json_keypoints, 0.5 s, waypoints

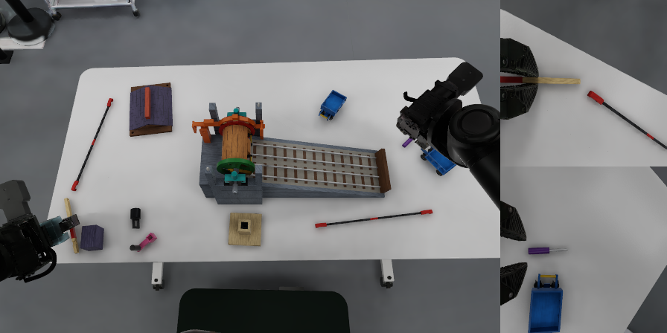R 561 -380 70, 24 -27 -93, -75 -66 0, 28. L 347 486 23, 43 18 -89, 39 -92 1, 7. Camera 146 -4 860, 39 4 -92, 2 -100 -4
{"right": {"points": [533.0, -348.0, 182.5, 579.5, -364.4, 70.4, 543.1, -396.2, 70.4]}, "left": {"points": [295.4, 464.7, 128.9, 352.2, 473.2, 22.6, 341.5, 498.5, 22.5]}}

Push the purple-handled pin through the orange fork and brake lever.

{"right": {"points": [532.9, -347.9, 182.4, 579.5, -364.3, 70.4, 543.1, -396.3, 70.4]}, "left": {"points": [297.7, 465.6, 166.6, 353.9, 477.7, 60.8, 346.1, 496.1, 60.7]}}
